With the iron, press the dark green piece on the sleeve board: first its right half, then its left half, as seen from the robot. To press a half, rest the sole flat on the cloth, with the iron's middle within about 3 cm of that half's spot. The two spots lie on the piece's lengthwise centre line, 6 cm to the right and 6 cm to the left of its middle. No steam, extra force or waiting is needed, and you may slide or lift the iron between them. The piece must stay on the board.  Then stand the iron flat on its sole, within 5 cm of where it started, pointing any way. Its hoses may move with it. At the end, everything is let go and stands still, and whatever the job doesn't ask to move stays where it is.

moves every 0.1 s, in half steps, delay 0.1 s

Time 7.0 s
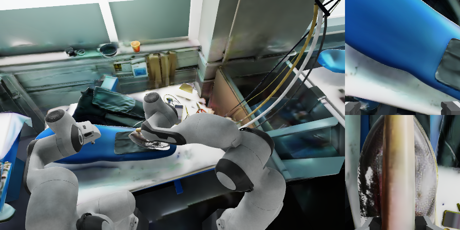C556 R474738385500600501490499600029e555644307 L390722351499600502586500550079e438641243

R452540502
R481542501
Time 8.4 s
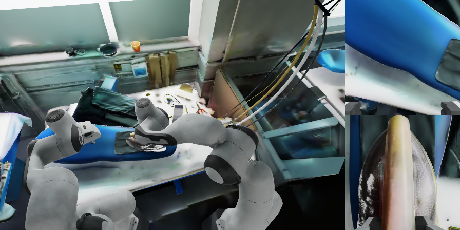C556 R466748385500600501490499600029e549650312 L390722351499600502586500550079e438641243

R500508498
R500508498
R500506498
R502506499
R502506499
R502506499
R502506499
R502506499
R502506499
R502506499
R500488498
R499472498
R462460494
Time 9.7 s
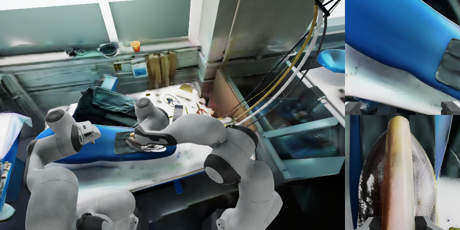C556 R466748385500600500490500600029e549650312 L390722351499600502586500550079e438641243

R421452492
R380458492
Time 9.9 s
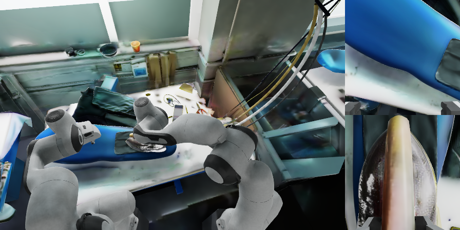C556 R463746384501600499490501600029e548651313 L390722351499600502586500550079e438641243

R376474493
R401492499
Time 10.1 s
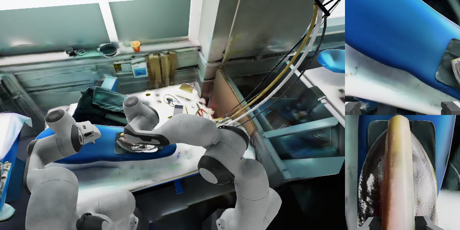C556 R450744382500600499490501599029e542655314 L390722351499600502586500550079e438641243

R420494504
R454496503
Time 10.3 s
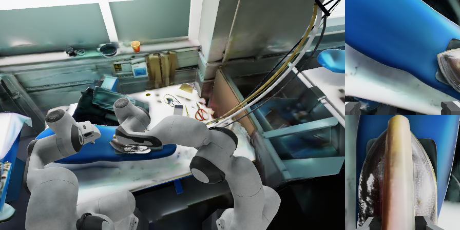C556 R441746382501600499490501600029e537661317 L390722351499600502586500550079e438641243

R471502501
R487506501
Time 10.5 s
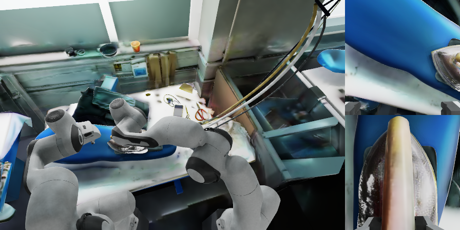C556 R438747382501600499490501600029e534665318 L390722351499600502586500550079e438641243

R489512501
R489510501
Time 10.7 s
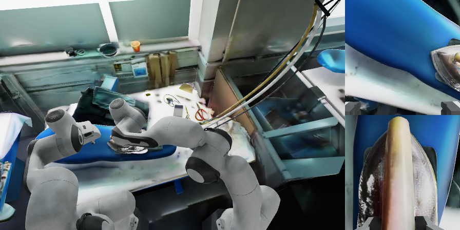C556 R437747382501600499490501600029e534665318 L390722351499600502586500550079e438641243

R489508501
R489506501
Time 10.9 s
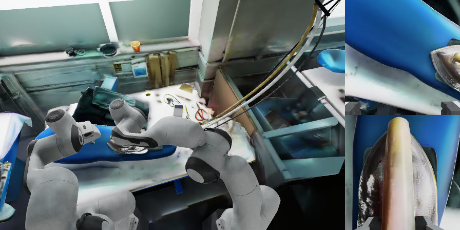C556 R437748382501600499490501600029e534665318 L390722351499600502586500550079e438641243

R489506501
R489506501
R489506501
R491504502
R491504502
R491504502
R491504502
R491506502
R491506502
R491504502
R491486502
R491470502
R528448503
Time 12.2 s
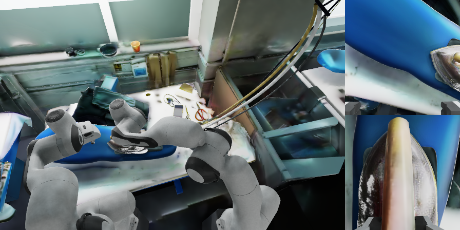C556 R437748382501600499490501600029e534665318 L390722351499600502586500550079e438641243

R563428504
R615436503
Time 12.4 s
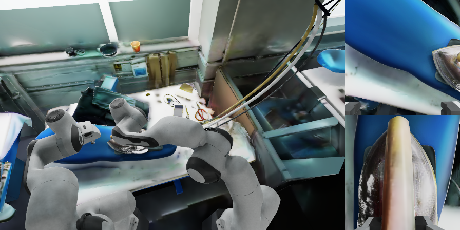C556 R441745382501600499490501600029e536662317 L390722351499600502586500550079e438641243

R636460502
R645488500
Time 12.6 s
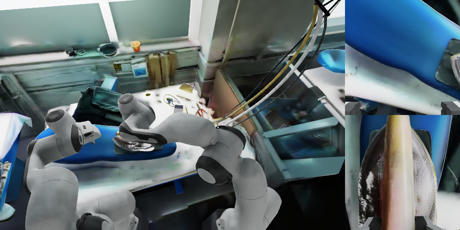C556 R453739383502600499491501600029e544654313 L390722351499600502586500550079e438641243

R640488503501496504490
R635476504503490505490
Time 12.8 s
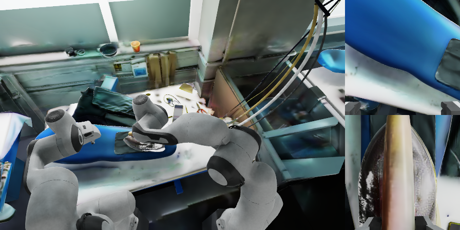C556 R469741383502600499490502599029e553647309 L390722351499600502586500550079e438641243

R637474504503488503490
R637480504503486503490
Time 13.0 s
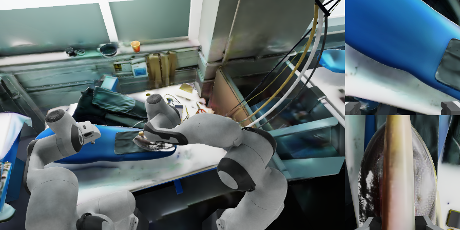C556 R484740383501600499486502599029e560642305 L390722351499600502586500550079e438641243

R637482504501484502490
R637480506503484505490
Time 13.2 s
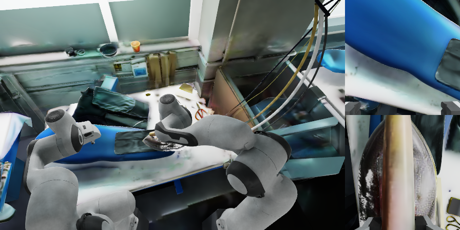C556 R499741383501600498481502598029e566638299 L390722351499600502586500550079e438641243

R639478507503484503490
R639478507503482503490
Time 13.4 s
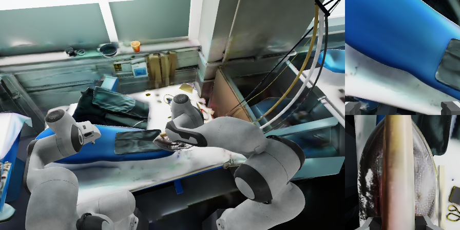C556 R514741383501600498475502597029e571636294 L390722351499600502586500550079e438641243

R637480506503482503490
R636480508503482503490
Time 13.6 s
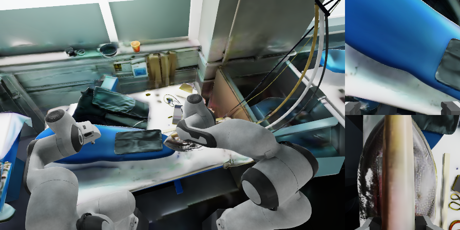C556 R529740383501600498469502595029e575634289 L390722351499600502586500550079e438641243

R638480510503482503490
R638492510504486501490
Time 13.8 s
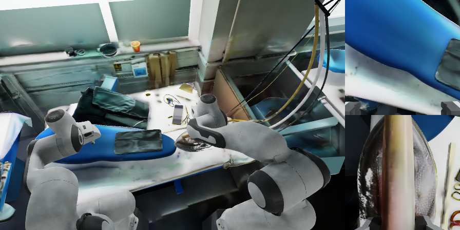C556 R543741384500600498463502593029e579634285 L390722351499600502586500550079e438641243

R637504512504488501490
R624538509504490501490
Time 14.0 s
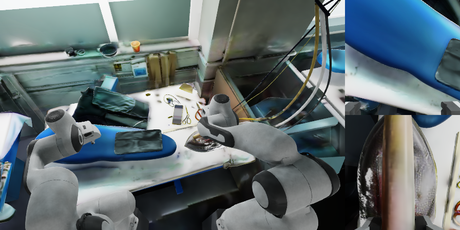C556 R558742384500600498459502591029e582633283 L390722351499600502586500550079e438641243

R613560510504492501490
R577586514504494499490
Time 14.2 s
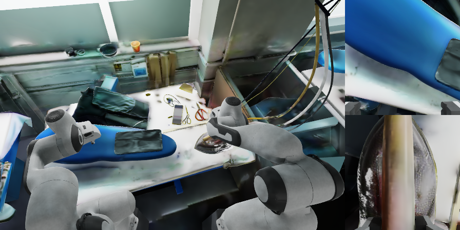C556 R571748384500600498456502590029e583633285 L390722351499600502586500550079e438641243

R550596515
R517584515
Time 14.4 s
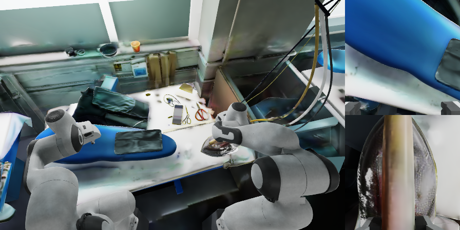C556 R579759384500600498455502589029e583635292 L390722351499600502586500550079e438641243

R504566516
R500542515
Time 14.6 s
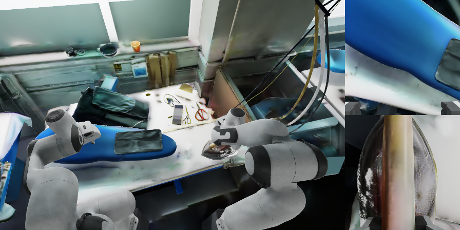C556 R581769384501600498454502589029e581637301 L390722351499600502586500550079e438641243

R498534514
R497524512
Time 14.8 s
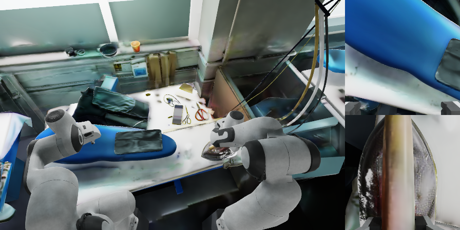C556 R581775384501600498454502589029e580639306 L390722351499600502586500550079e438641243

R499518512
R499508512
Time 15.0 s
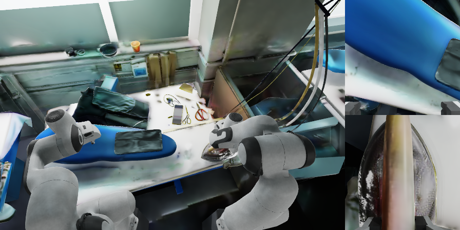C556 R580778384501600498454502589029e579640310 L390722351499600502586500550079e438641243

R503508513
R505506514
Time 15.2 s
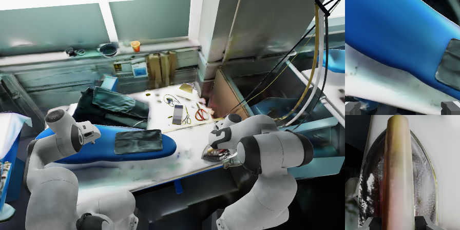C556 R580780384500600499454501589029e579641311 L390722351499600502586500550079e438641243

R503504513
R503498511502500500514
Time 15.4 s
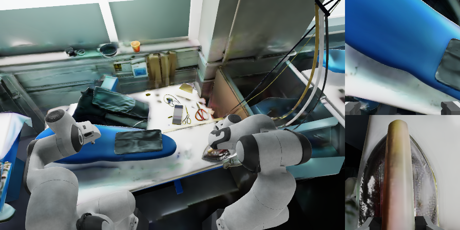C556 R580781384500600499454501589029e579642312 L390722351499600502586500550079e438641243

R503498511502500500512
R503498511502500500512
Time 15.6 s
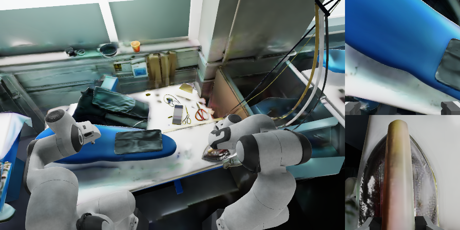C556 R580781384500600499454501589033e579642312 L390722351499600502586500550079e438641243

R500500508
R497500505
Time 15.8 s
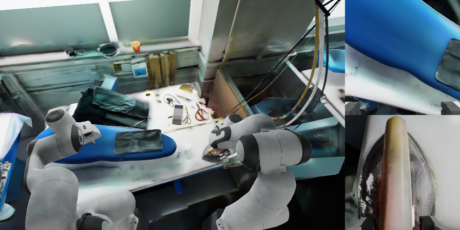C556 R581781385500600499455501589041e579642313 L390722351499600502586500550079e438641243

R499498506
R501498504
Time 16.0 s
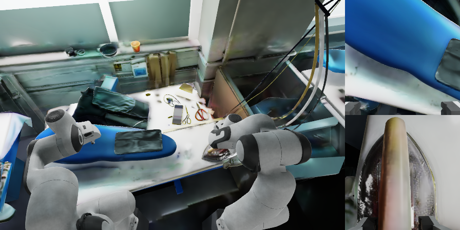C556 R580781385500600499454501589040e579642313 L390722351499600502586500550079e438641243

hold
R500478500500500500516
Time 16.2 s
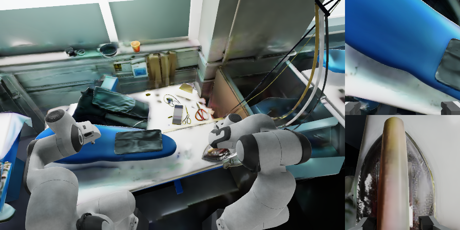C556 R580781385500600500454500589040e579642313 L390722351499600502586500550079e438641243

R500456500500500500516
R500424498500500500522
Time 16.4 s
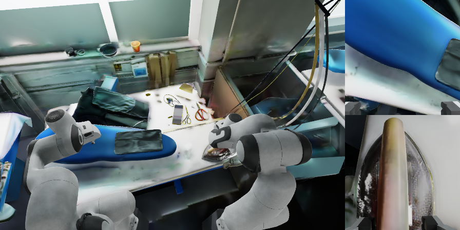C556 R580779386500600500454500589052e579641311 L390722351499600502586500550079e438641243

R501412496500500500511
R501432496500500500517
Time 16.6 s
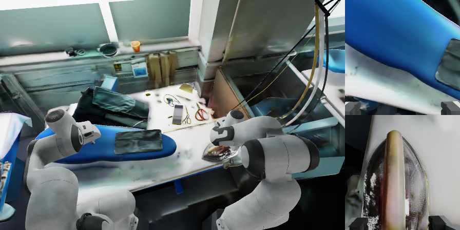C556 R580771386499600500454500589065e581638304 L390722351499600502586500550079e438641243

R501458496499500498509
R500488498499500498507
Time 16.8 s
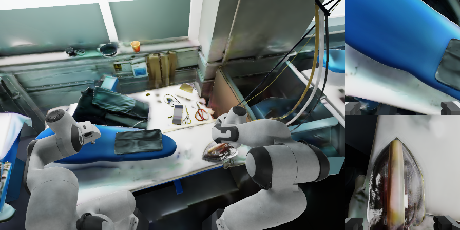C556 R580764386499600500454499589074e582636298 L390722351499600502586500550079e438641243

R500496500
hold
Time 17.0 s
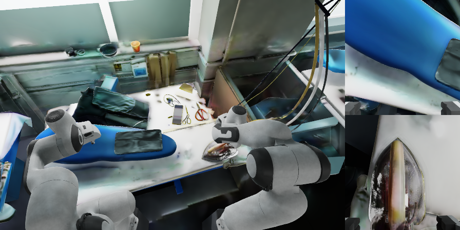C556 R581763386500600500454500589077e582636298 L390722351499600502586500550079e438641243

hold
hold
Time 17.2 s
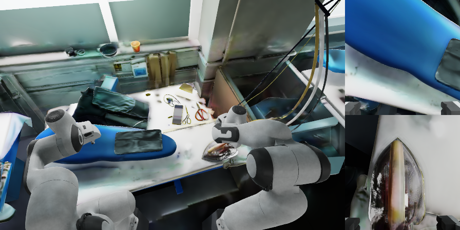C556 R580763386500600500454500589077e582636298 L390722351499600502586500550079e438641243

hold
hold
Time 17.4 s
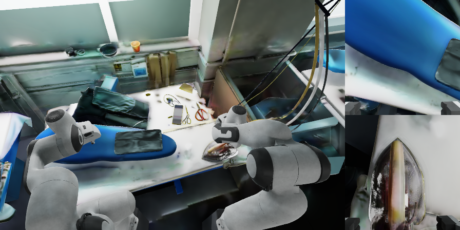C556 R580763386500600500454500589077e582636297 L390722351499600502586500550079e438641243

hold
hold
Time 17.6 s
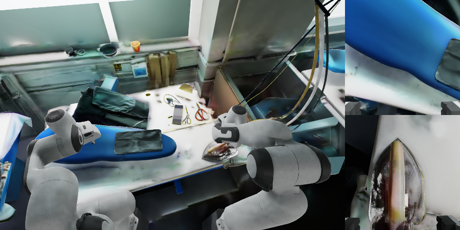C556 R580763386500600500454500589077e582636297 L390722351499600502586500550079e438641243

hold
hold
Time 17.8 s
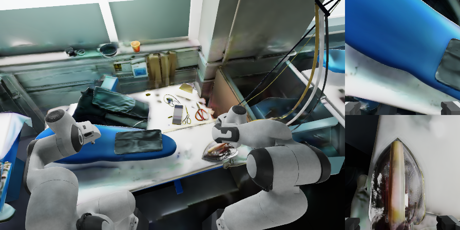C556 R580763386500600500454500589077e582636297 L390722351499600502586500550079e438641243

hold
hold
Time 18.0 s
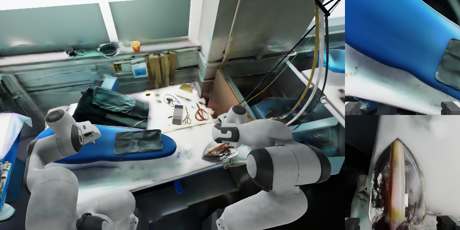C556 R580763386500600500454500589077e582636297 L390722351499600502586500550079e438641243

hold
hold
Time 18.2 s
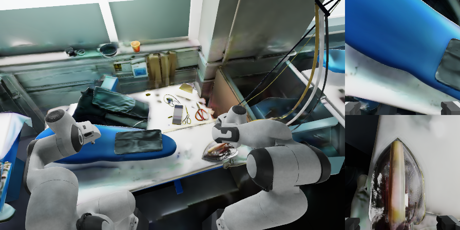C556 R580763386500600500454500589077e582636297 L390722351499600502586500550079e438641243

done
